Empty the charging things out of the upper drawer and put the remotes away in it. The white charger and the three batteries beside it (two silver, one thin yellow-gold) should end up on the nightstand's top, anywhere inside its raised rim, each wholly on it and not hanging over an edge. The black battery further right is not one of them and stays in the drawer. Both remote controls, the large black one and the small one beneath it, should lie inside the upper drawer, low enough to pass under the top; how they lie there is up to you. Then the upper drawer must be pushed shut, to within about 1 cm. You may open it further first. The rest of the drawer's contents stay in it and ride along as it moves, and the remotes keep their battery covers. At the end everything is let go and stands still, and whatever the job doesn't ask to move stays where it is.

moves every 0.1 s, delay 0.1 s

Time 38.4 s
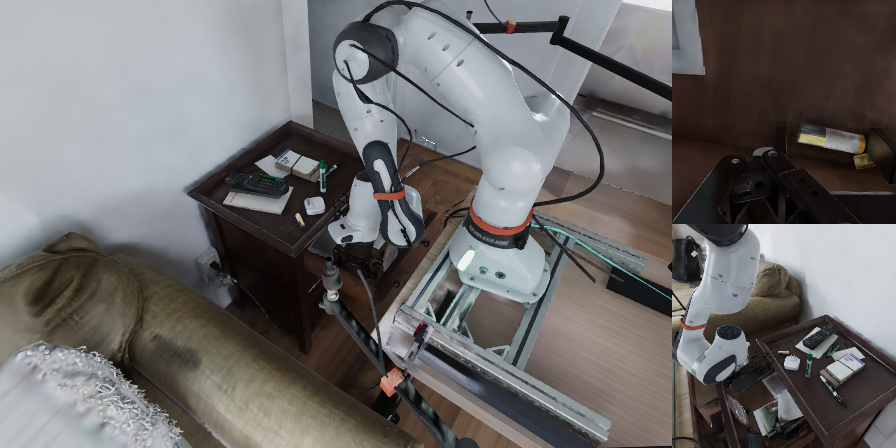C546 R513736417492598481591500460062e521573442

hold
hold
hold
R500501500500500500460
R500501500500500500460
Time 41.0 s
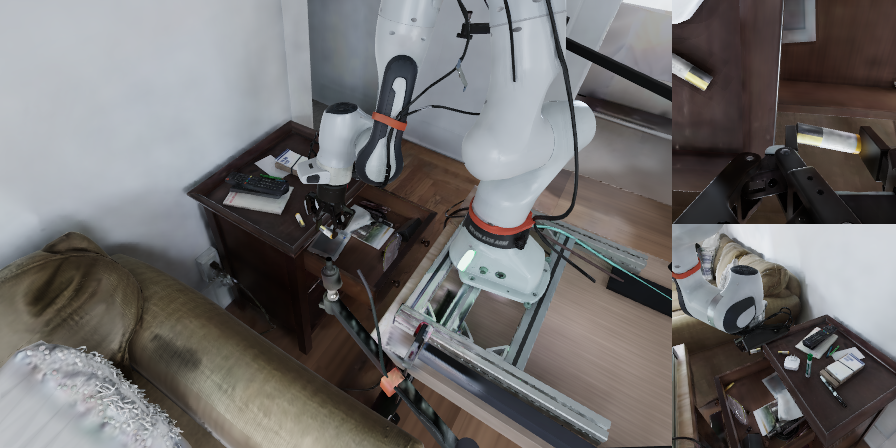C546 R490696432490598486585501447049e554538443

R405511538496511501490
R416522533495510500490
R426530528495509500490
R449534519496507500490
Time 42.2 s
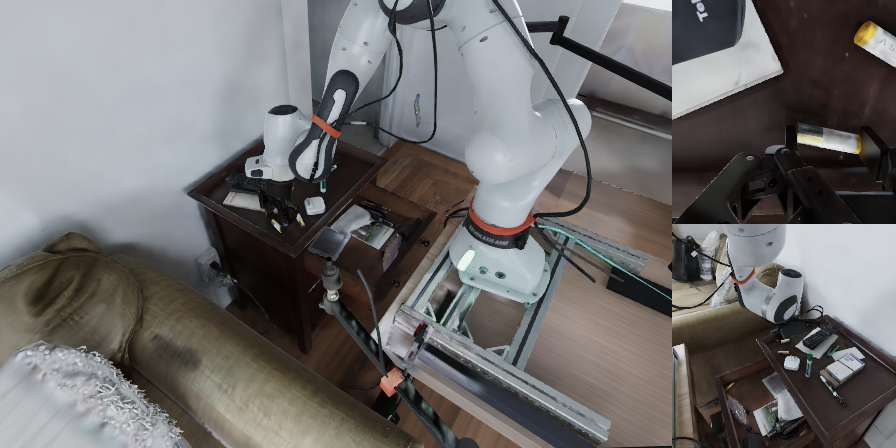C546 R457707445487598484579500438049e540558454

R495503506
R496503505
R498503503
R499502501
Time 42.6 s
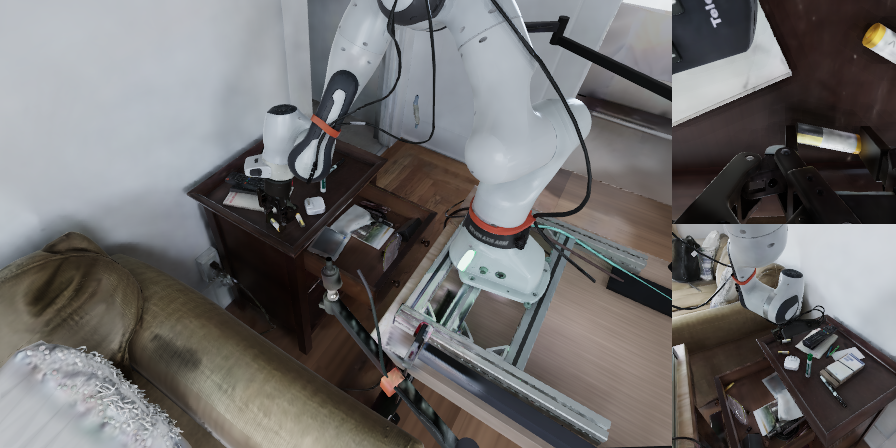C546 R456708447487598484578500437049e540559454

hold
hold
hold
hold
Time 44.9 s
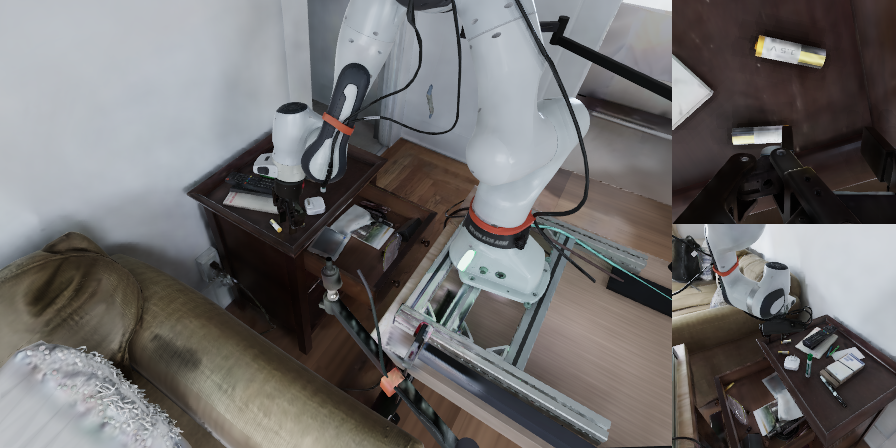C546 R471702435492599488548493413054e542546442

R578488449504550492491
R577487451504551493500
R574495452504551493492
R571503454503551493500
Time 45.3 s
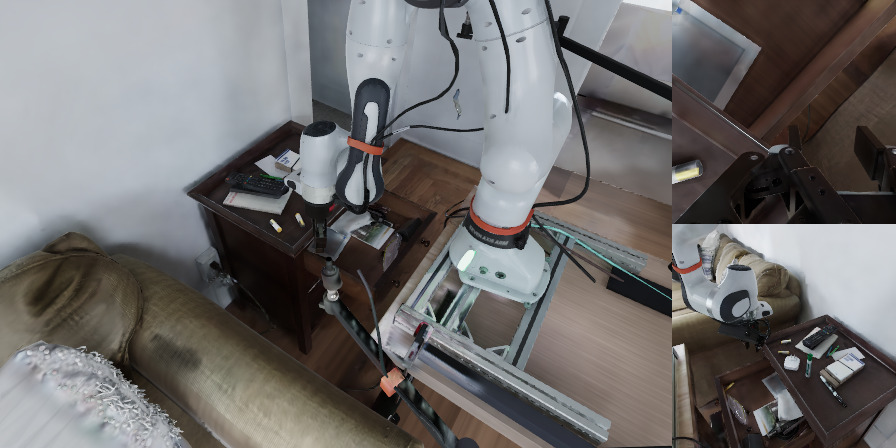C546 R491702421498600493506493400045e539538425

R563514461503547494493
R555522467503542495500
R541522479502533496500
R529521487502525497500
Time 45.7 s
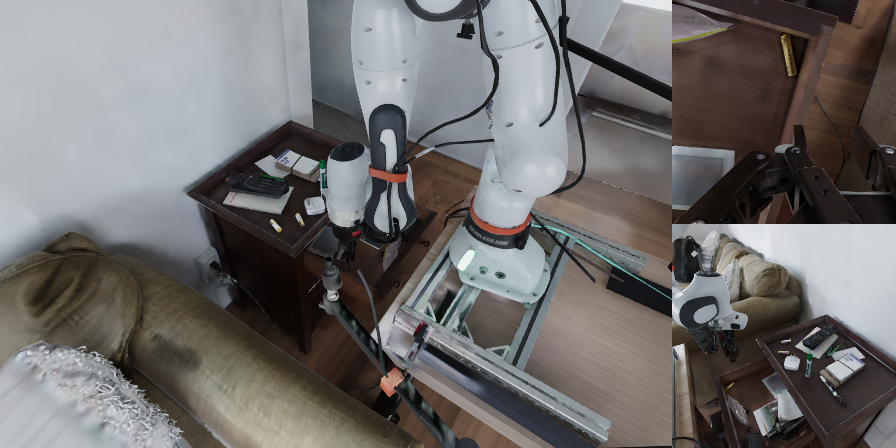C546 R511705407505600495457498410038e536536411

R518517495501517499500
R510513498501511500500
R506509498501507501500
R503506498501504501500
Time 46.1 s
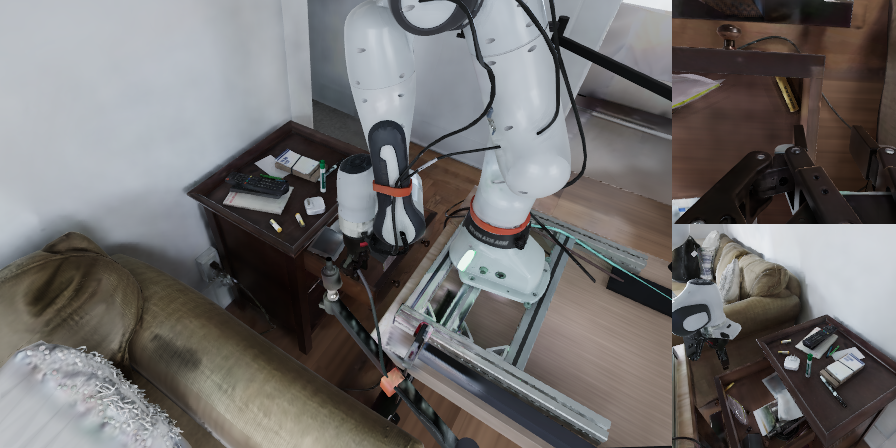C546 R516709405506600495445500417038e532539409

R501504498
R501503498
R500503499
R500503499
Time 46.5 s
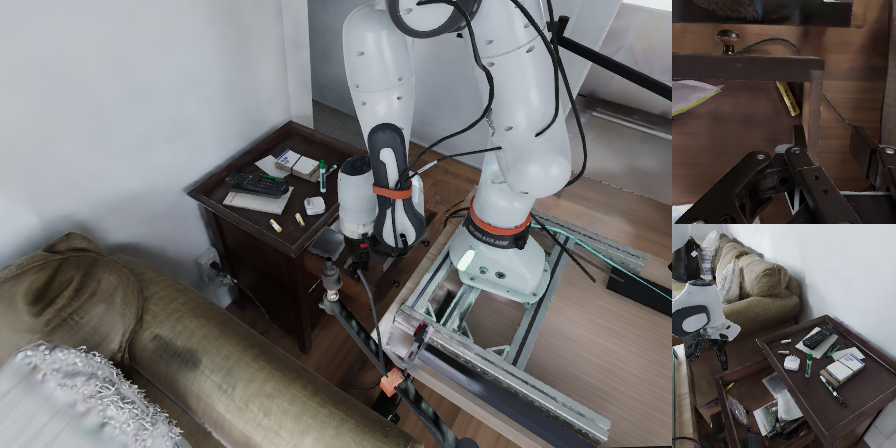C546 R516709405506600496443500417038e531540409

R501503499
R502503499
R502502500
hold
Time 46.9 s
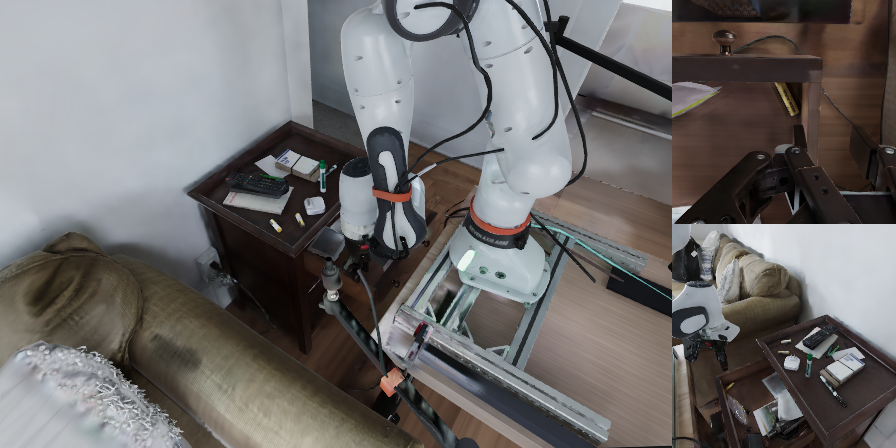C546 R516710405505600496442500418038e530541408

hold
hold
hold
hold
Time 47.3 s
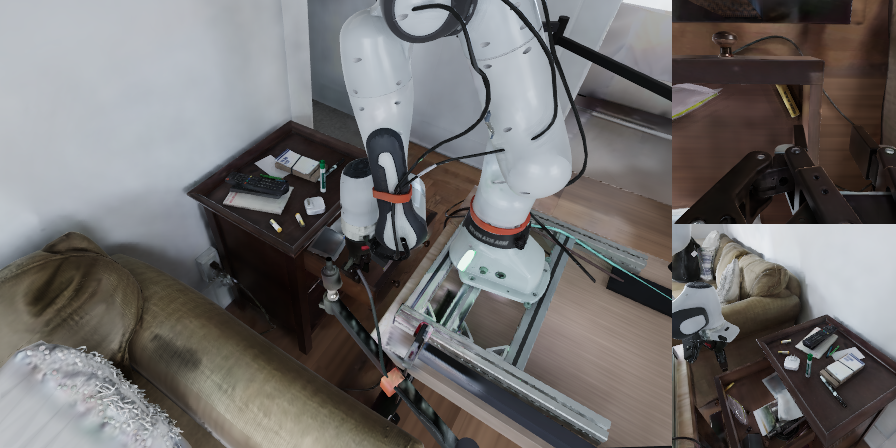C546 R516710405505600496443500418038e530541408

hold
hold
hold
hold
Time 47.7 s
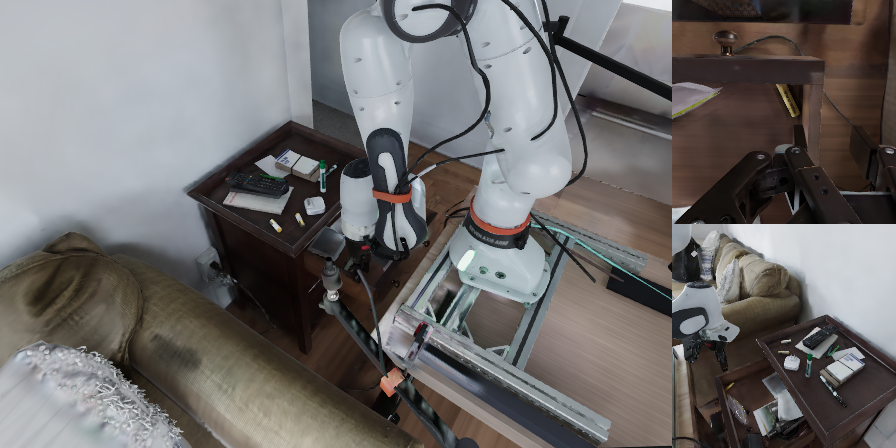C546 R516710405505600496443500418038e529542409

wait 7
R501510500
R503522499
R505536498
R506547496
R505549496
R503548496500500499493
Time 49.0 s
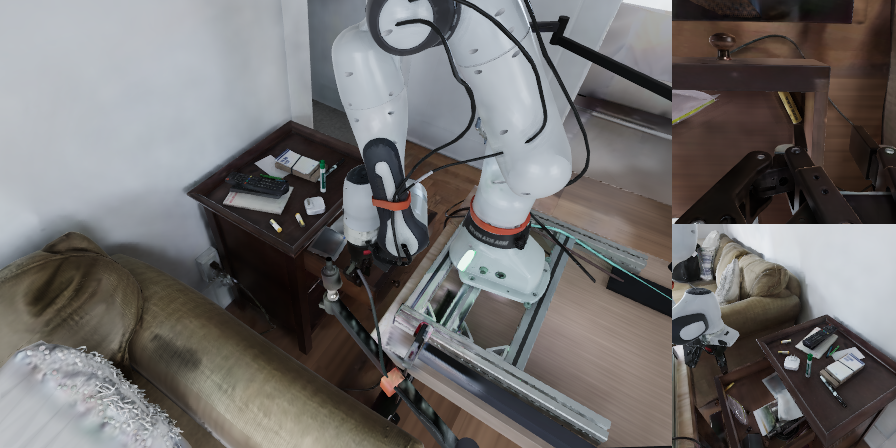C546 R518717404505600496443499418038e523549410

R501544496500500499493
R499538496500500500494
R499530496
R499526497500499500495
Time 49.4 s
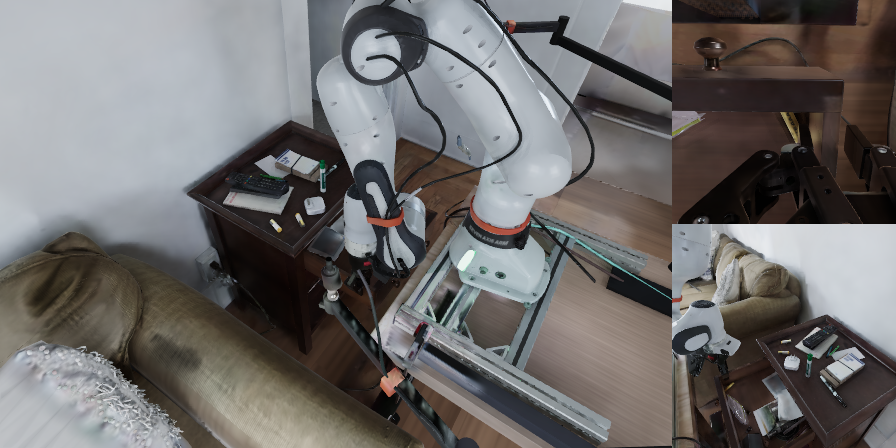C546 R518726404505600495443499418031e516559411

R500522497500499500495
R500521498500499500495
R500520498
R500518498
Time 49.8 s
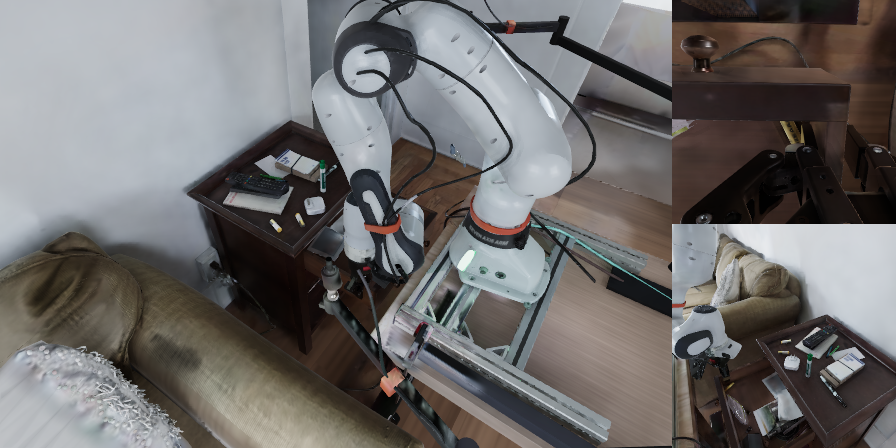C546 R518729404505600495443499418026e514563411

R500518498
R501518499
R501515499
R501513499
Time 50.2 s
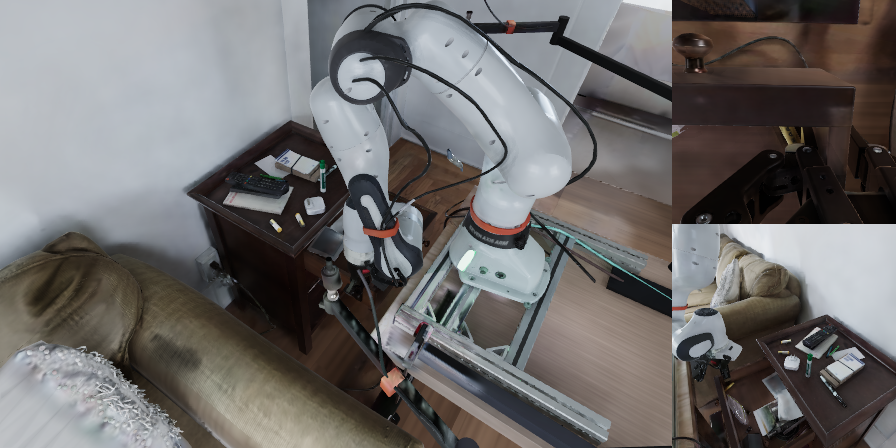C546 R518732404505600495443499418026e513566411

R501511499
R501509499
R502509499
R502508499
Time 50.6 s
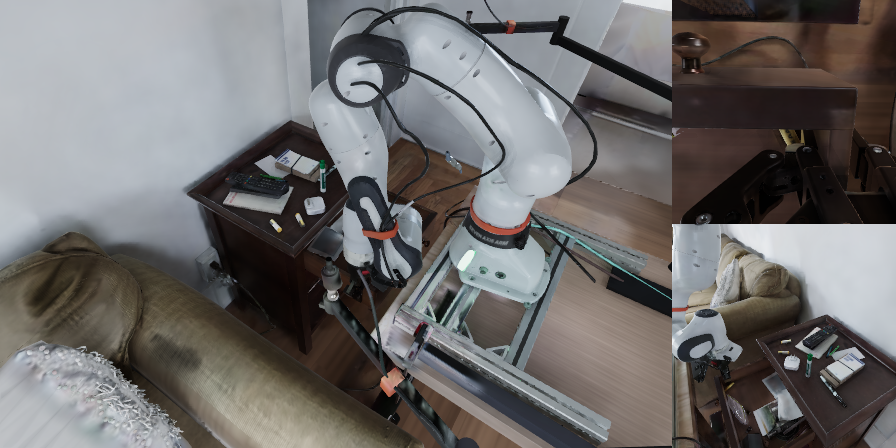C546 R518733403505600495443499418026e512567411

R502508499
R501506499
R500504500
hold
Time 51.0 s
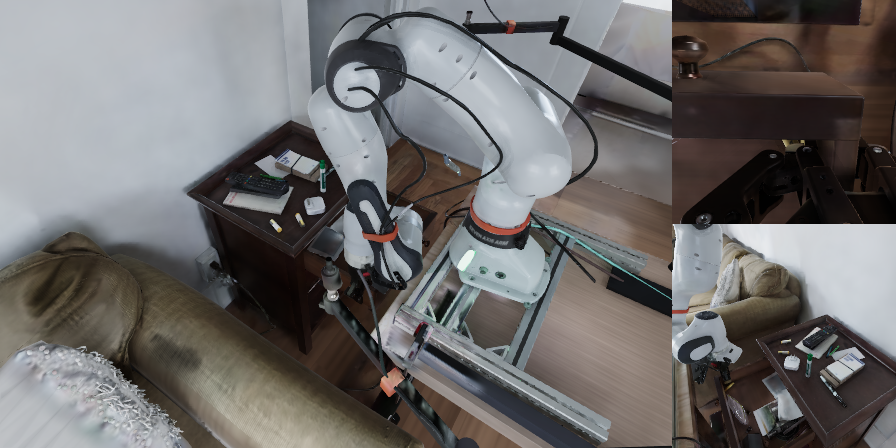C546 R518735403505600495443499418026e511569411

hold
R500498500
R500498501
R500498501
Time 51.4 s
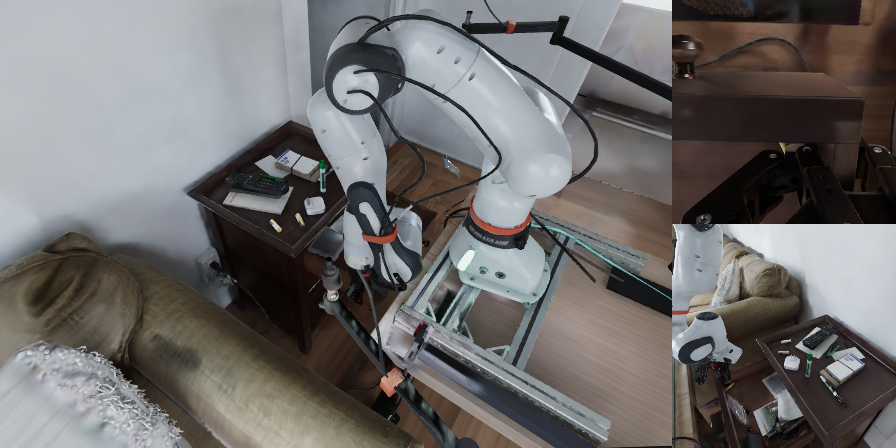C546 R518735403505600495443499418026e511570411

R500498501
R500498501
R500498501
R500498500
R500498500
R500498500
R500498500
R500498500
R500498500
R501498500
R501498499
R502499499
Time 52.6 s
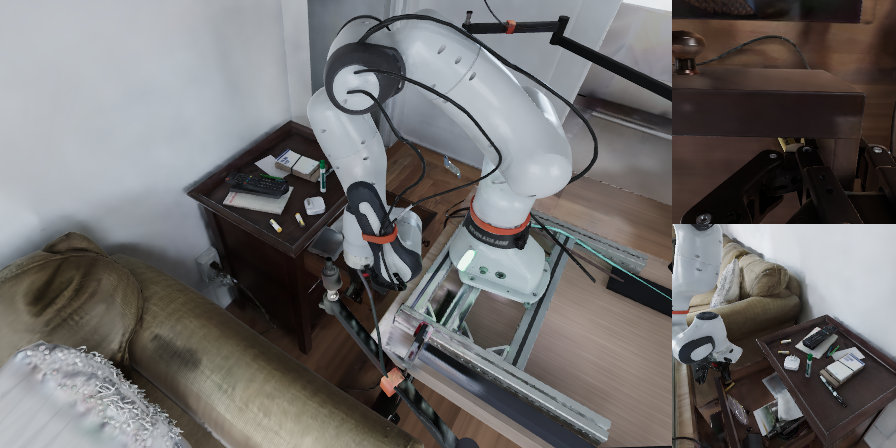C546 R518735403504600496443499418026e511570411

R500500505500501499512
R498501511500501499512
R497501516500500499521
R496502518500500499512
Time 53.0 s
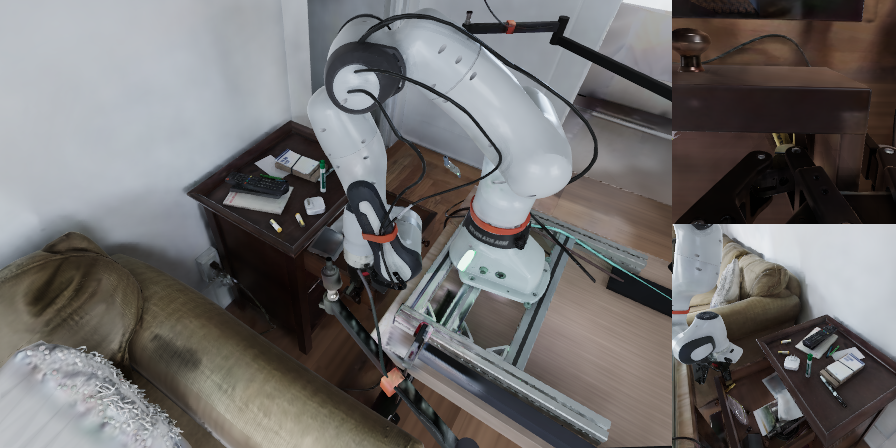C546 R518735405504600496443499418038e511569411

R496503515499500499515
R496504512498499499505
R497504507497499499500
R498504504497498499500
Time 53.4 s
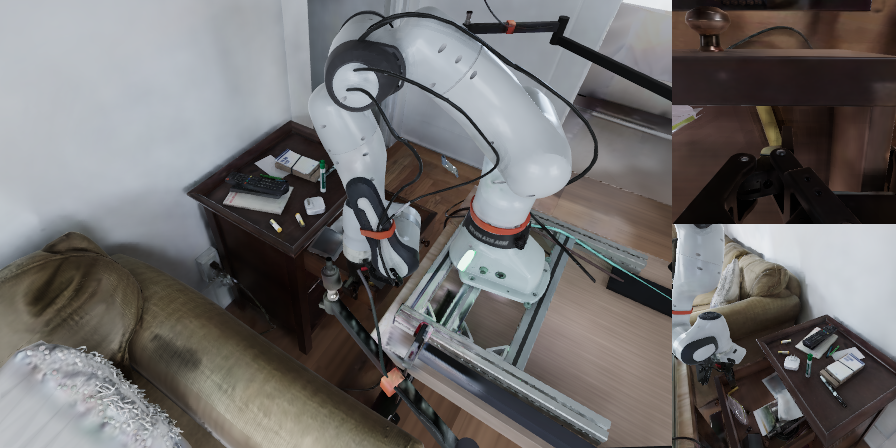C546 R517735410504600498442500419054e511569413

R498505501497498498500
R498505500497498498500
R498505499497498498500
R498505499497498498500
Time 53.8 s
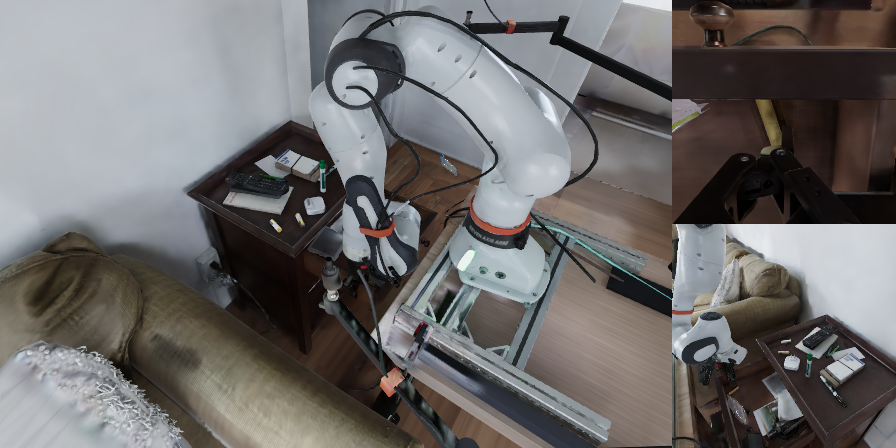C546 R517735410504600498442500419054e512569414

R498505500498498499500
R498505500
R499505500
R499505500
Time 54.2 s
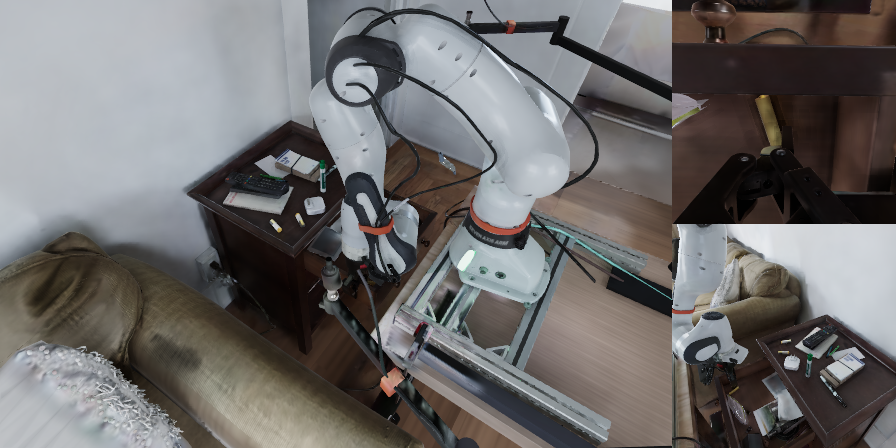C546 R517735410505600497443500418054e512568415

R499505500
R499505500
R499505500
R499505500
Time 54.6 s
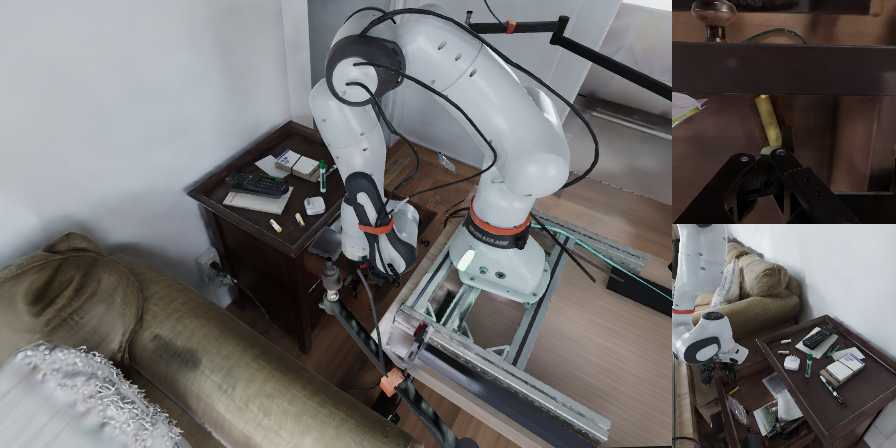C546 R517735410505600496443500418054e513567415

R499495500
R499485500
R499466500
R500449499
R504438503497503497500
R507433506494505495500
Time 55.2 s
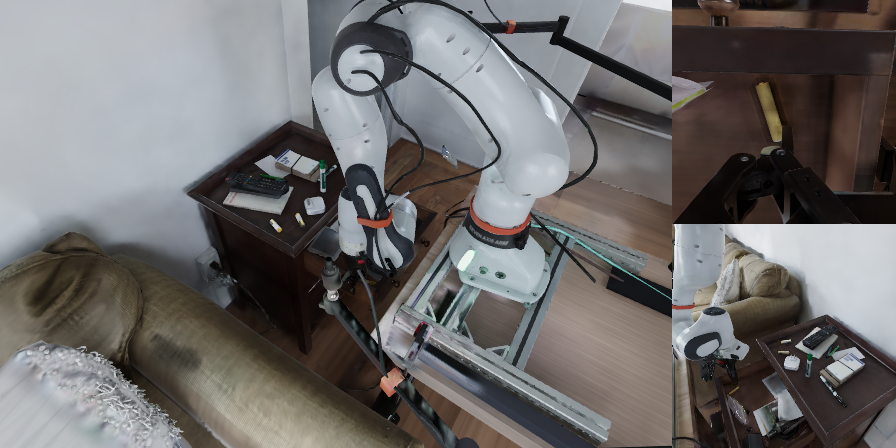C546 R515728411505600496443500418054e518559417

R509447517487512488489
R510461527480518483489
R509478536477523479484
R505491540475525479493
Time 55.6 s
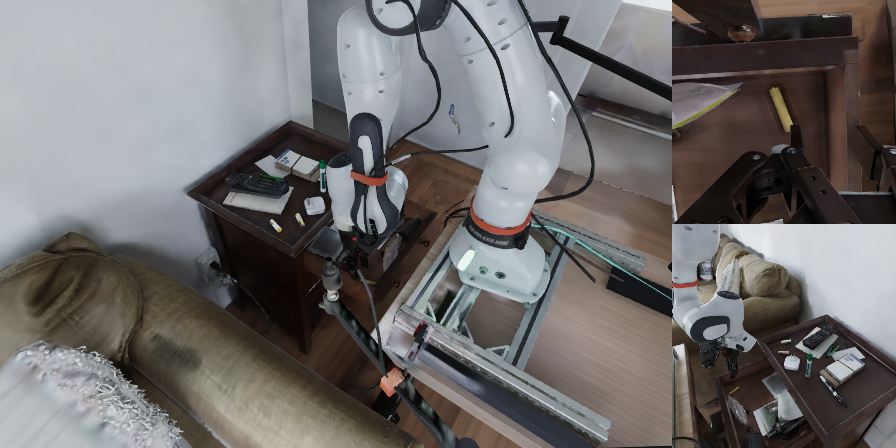C546 R518715416520596479432498427041e533546430

R500501532477522481490
R495507519479519484500
R491511503484514488495
R489513493487511492500
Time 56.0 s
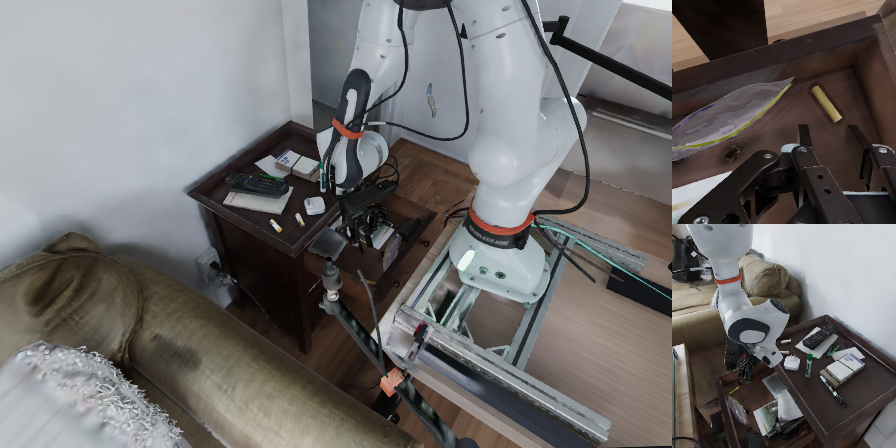C546 R521713430530585456418499442031e543547446

R489511489491507495500
R490508489493506496500
R492506490495504498500
R492504490497504499500
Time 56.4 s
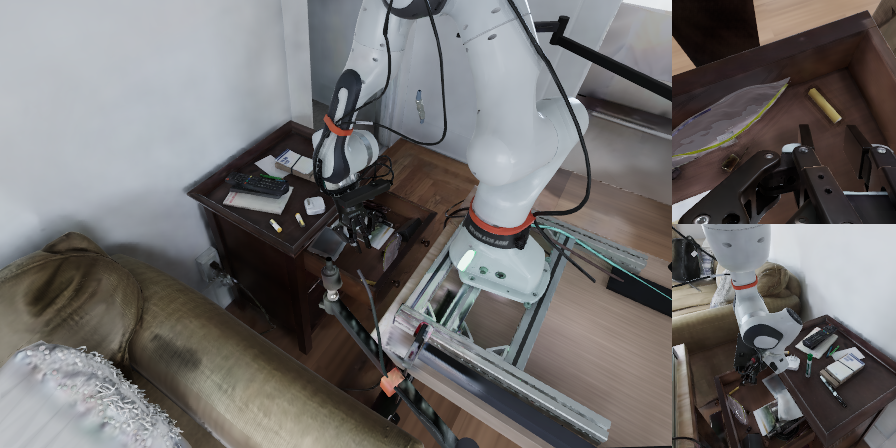C546 R520715430532580449416500446030e542552451

R493503490498503499500
R494503489498503500500
R494503489498503500500
R495503491
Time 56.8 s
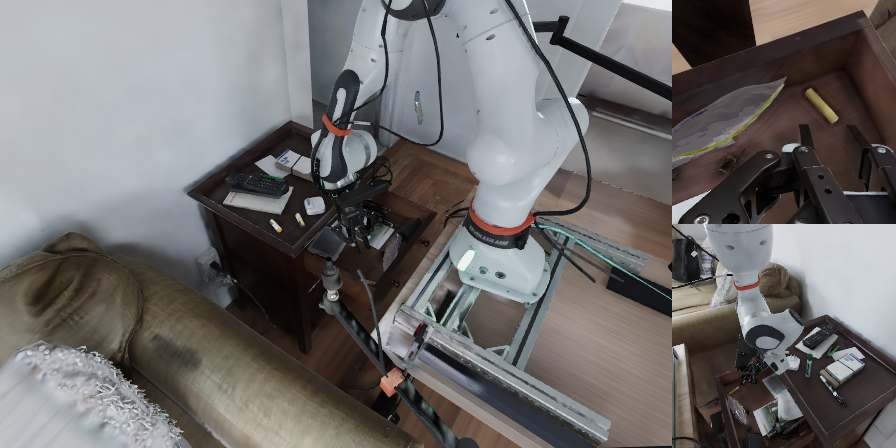C546 R519715430532579448415499447030e542553451

R497503494
R498502498
hold
hold
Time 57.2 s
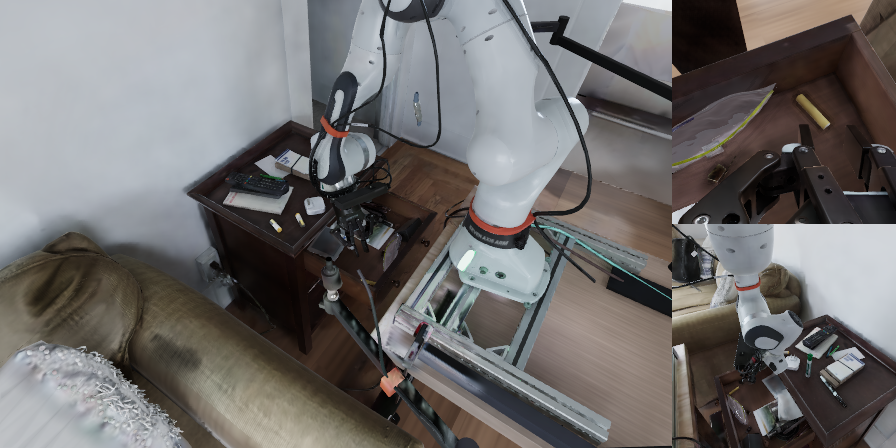C546 R518716428531578446414499448030e542554452

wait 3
R502502498501497502500
R503504496502494504500
R506509492504488507500
R509513488505483510500
R514521483506482510500
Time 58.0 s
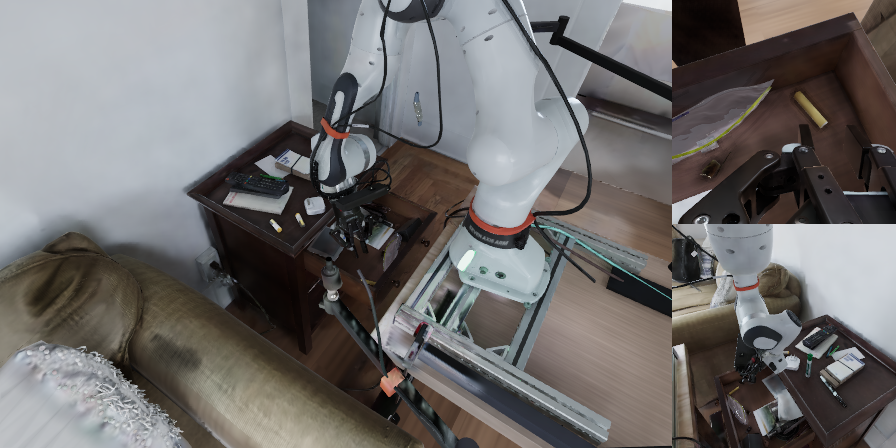C546 R518717427530581449418495443030e541555451

R516526479505483509500
R514522484504488506500
R514523488503492504500
R512523493503495502500
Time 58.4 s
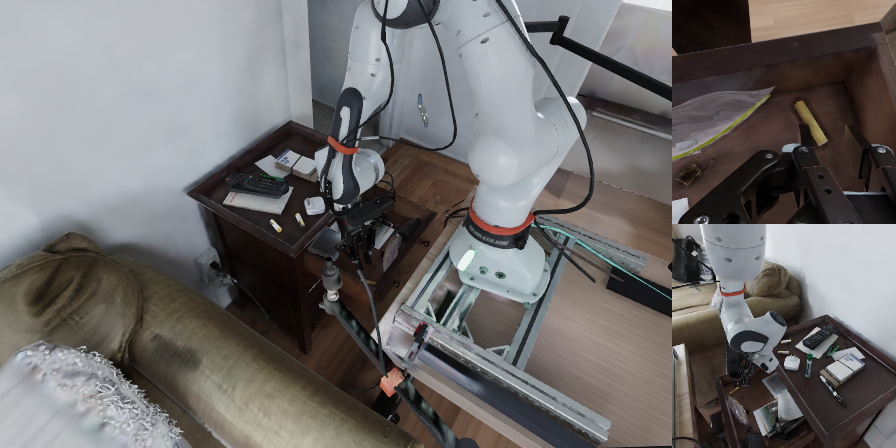C546 R521723420530584455426491434030e537557451

R512523496503496502500
R511522496502497501500
R509518497502497501500
R507516498502497501500
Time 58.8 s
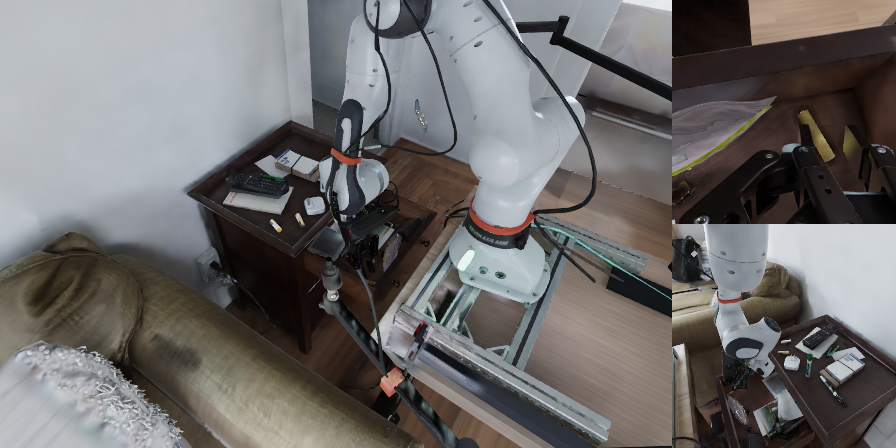C546 R524728417530584455426491433030e535562451

R506514500503497501500
R505513501503497501500
R505513501503497501500
R504511501502497501500
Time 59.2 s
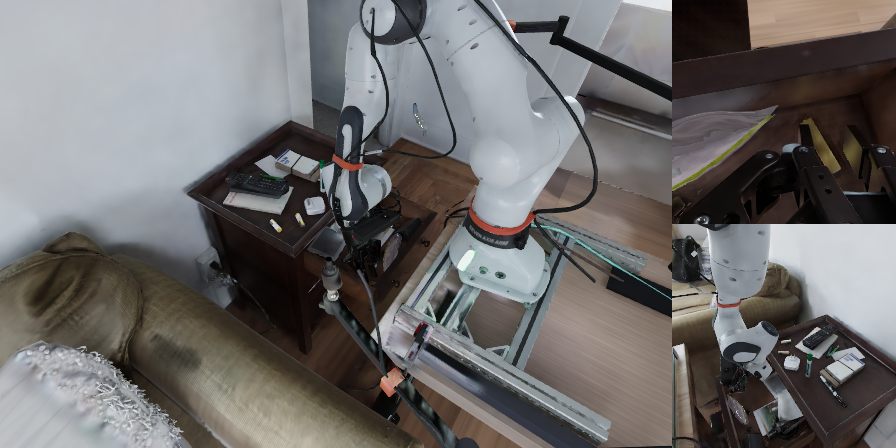C546 R525731416530584455426491433030e534564452

R503511502502497501500
R503511502502497501500
R503509503502497501500
R503508503503496501500
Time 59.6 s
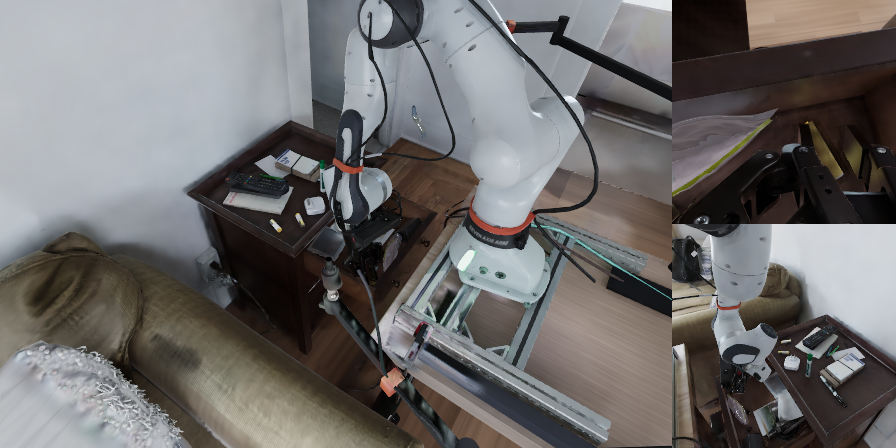C546 R525733415530584455426491434030e533566452

R503506504503496501500
R502505504503496501500
R502504504502497501500
R502504504502497501500
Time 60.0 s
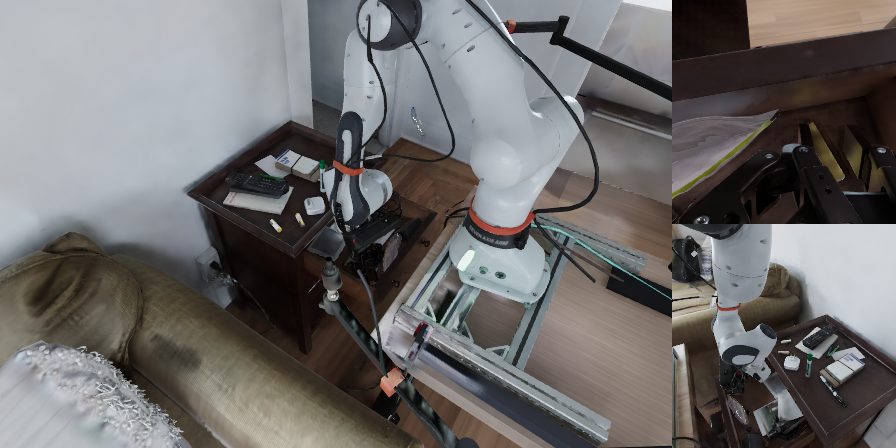C546 R525733415530584456426491433030e532567452

R502503503
R502503502
hold
hold
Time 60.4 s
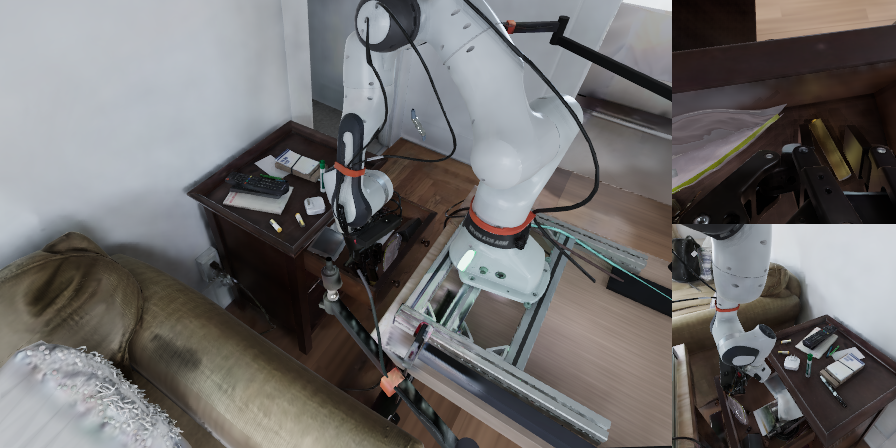C546 R526734416530585458428491431030e532567452

hold
hold
hold
R499499500500501499470
R499499500500501499470
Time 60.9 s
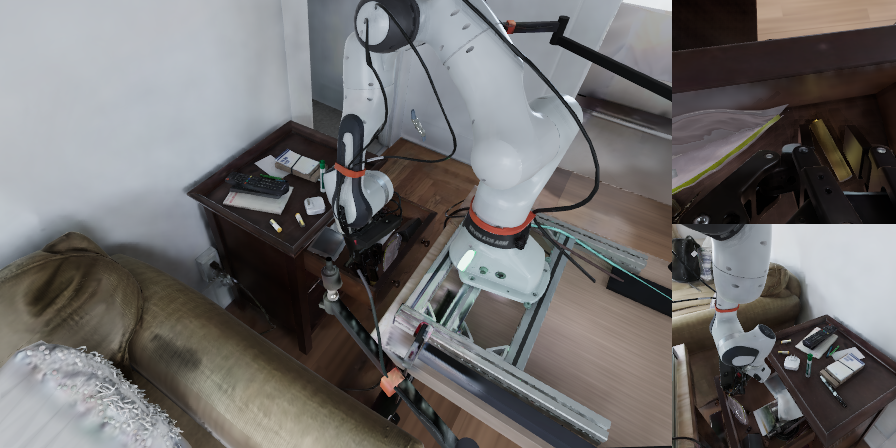C546 R526734416530585458428491431027e531567452

R499499500500501500473
R500499500500500500484
R500499500500500500490
R500499500500500500490
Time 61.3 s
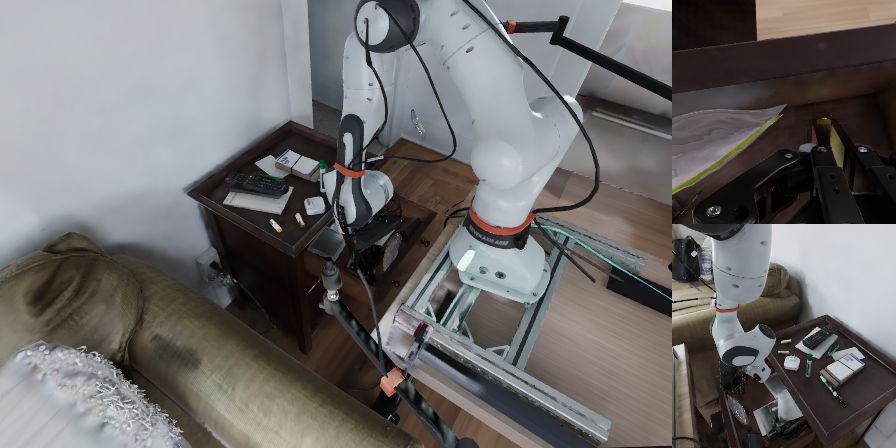C546 R526734416530585458428491431010e532567452

R500499500500500500490
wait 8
R498489502
R496479505
R487459510
R479441513
R467427517
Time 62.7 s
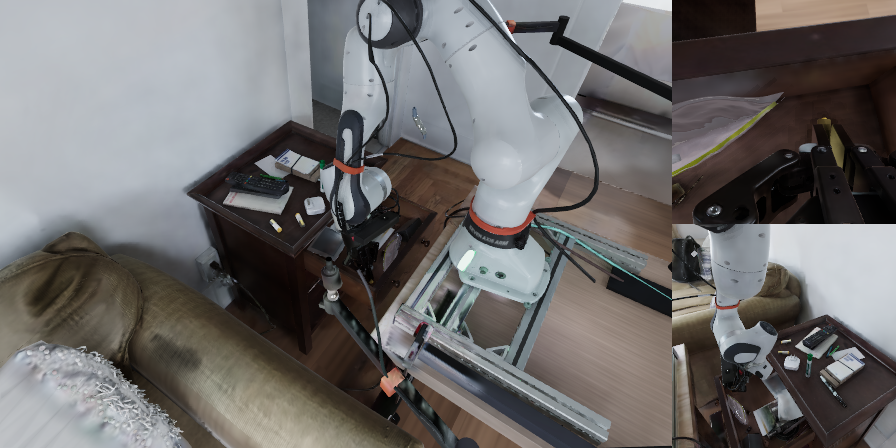C546 R522729419530586459429491431010e534561450

R459419520
R453417521
R448418521
R441429522
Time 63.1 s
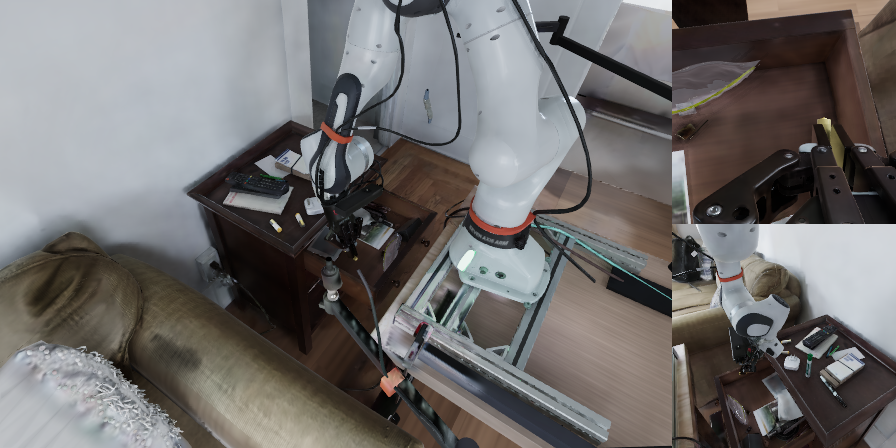C546 R508708426530587460429492430010e541547444

R434439523498502499491
R426458524497502499491
R420475525496502499491
R423497522495502499491
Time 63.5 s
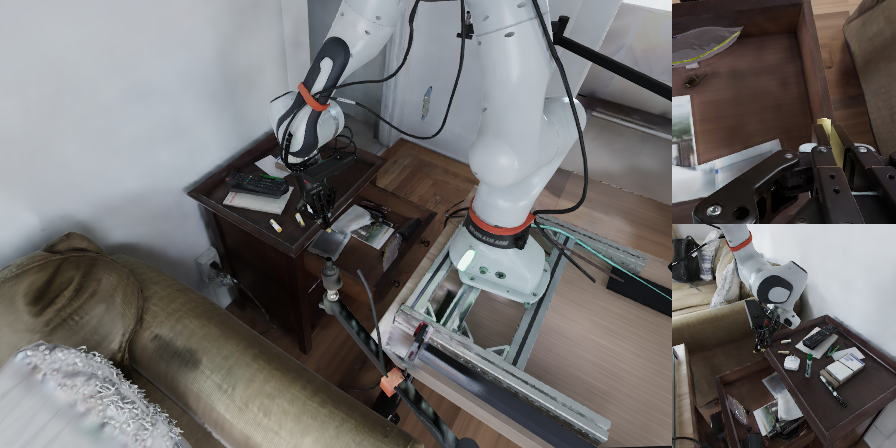C546 R491693434530588462429494430010e543542439

R428516518495501498491
R453537510495501497491
R475550504495500497491
R491549499496500497491
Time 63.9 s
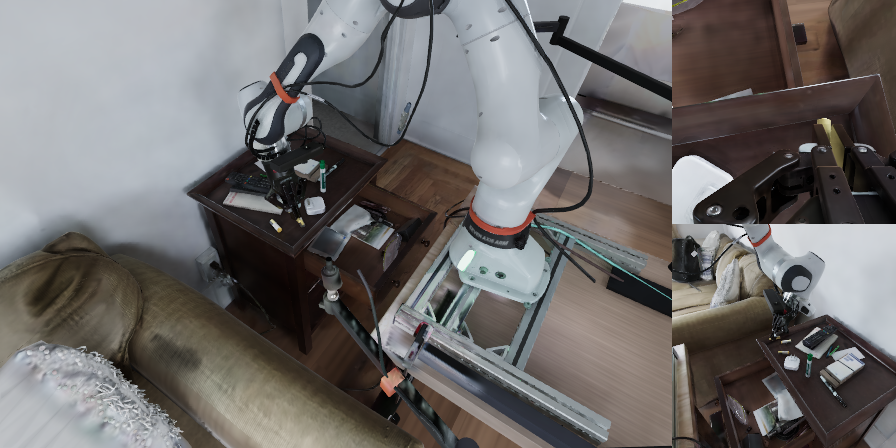C546 R472693440528587461428492431010e537550442

R497541498497500498491
R496528499
R494519500
R493511501
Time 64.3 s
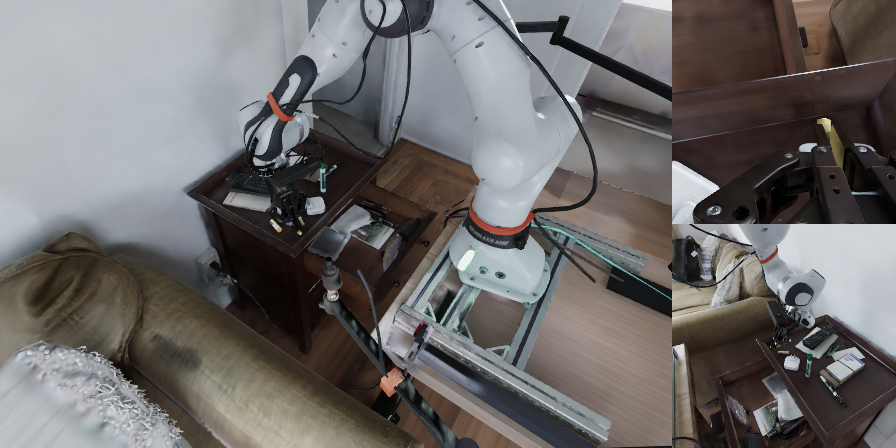C546 R473705439531585458428492431010e532559446

R493508501
R494506501
R495506500
R496506500
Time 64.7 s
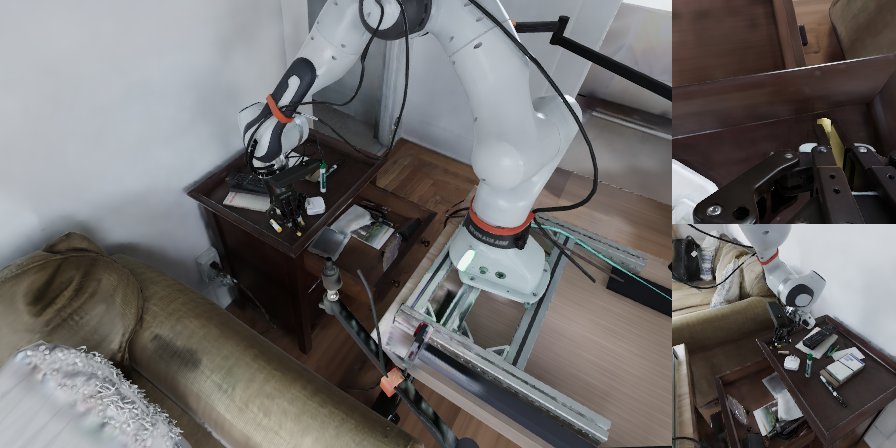C546 R472705439531586458428492431010e531560446

R496506500
R496506500
R497505500
R498503500
hold
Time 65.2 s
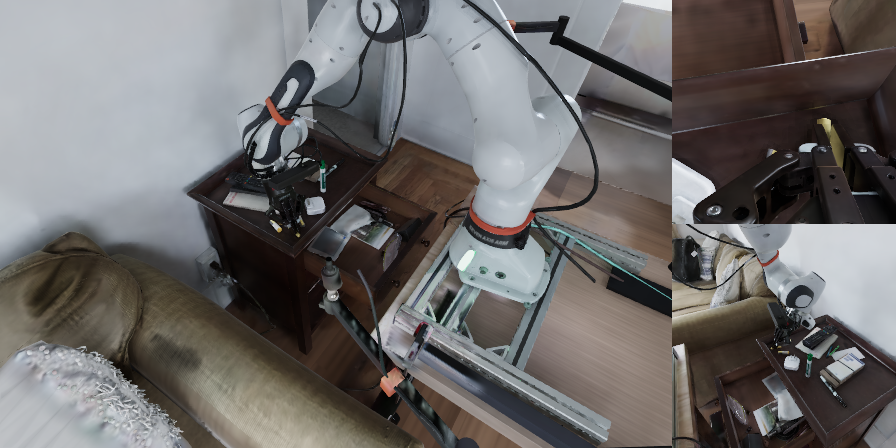C546 R471707439531586459428492431009e530561446

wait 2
R500498499
R500498499
R501498499
R501498499
R501498499
R501498499
R501498499
R501498499
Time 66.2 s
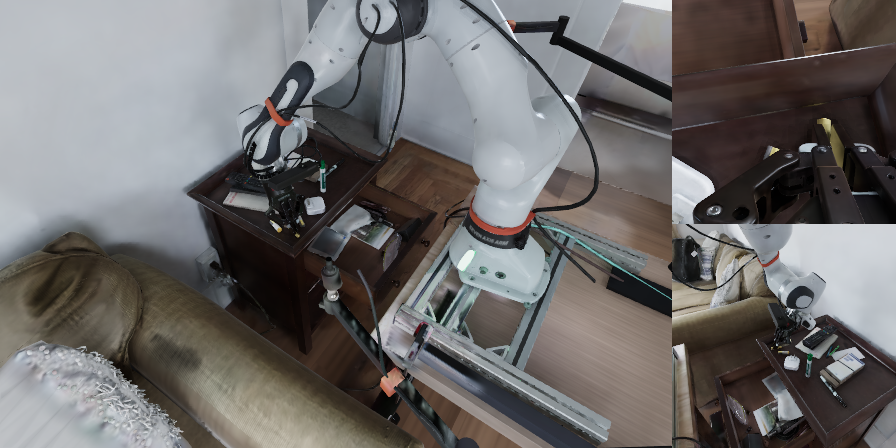C546 R471707439530586458428492431009e530562446

R501499499
hold
hold
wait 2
R501499500500500500514
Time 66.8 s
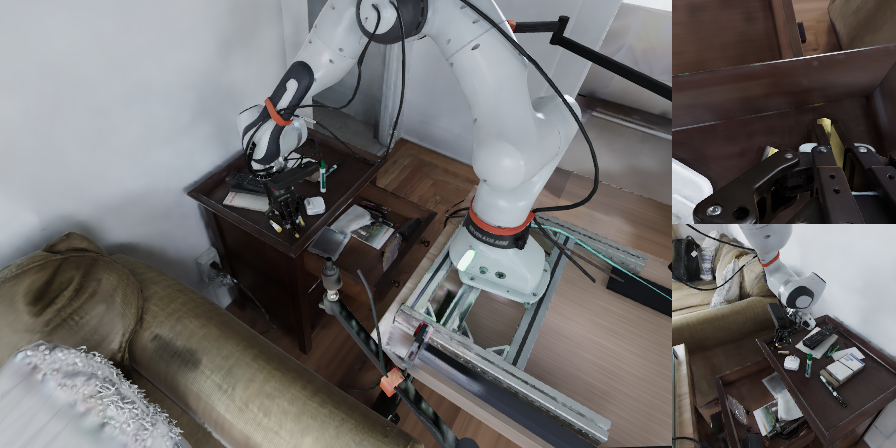C546 R471707439530586458428492431009e530562446

R501499500500500500510
R501499500500500500510
hold
hold
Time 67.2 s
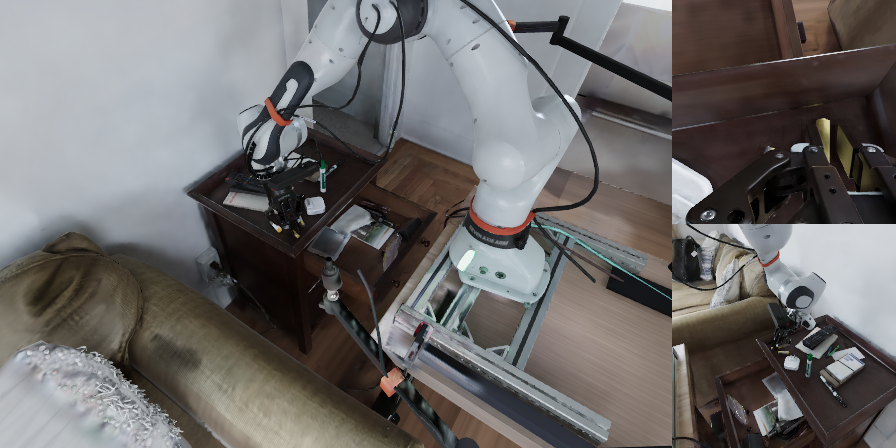C546 R471706439530586458428492431019e530561446

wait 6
R500490500
R500481500
R494465511502496503507
R489451521504492505507
R481445538508486510518
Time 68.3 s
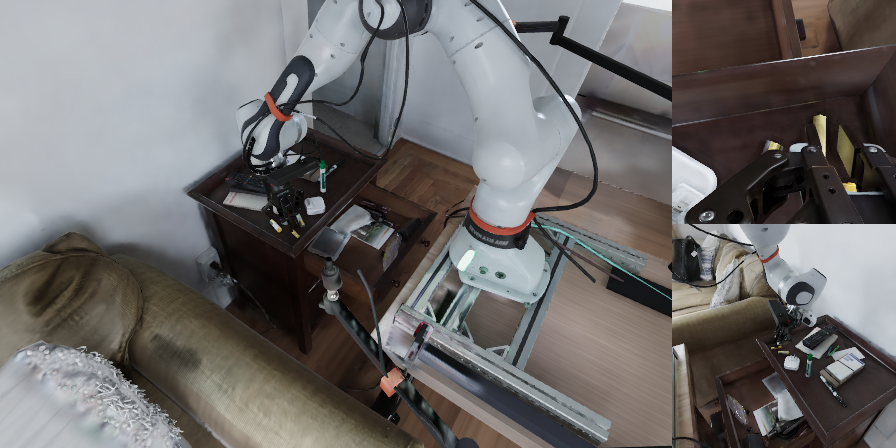C546 R468701442528587460430491429027e532557444

R475444551512482513512
R472447560514478515522
R468451565515477516513
R464456566516477518523
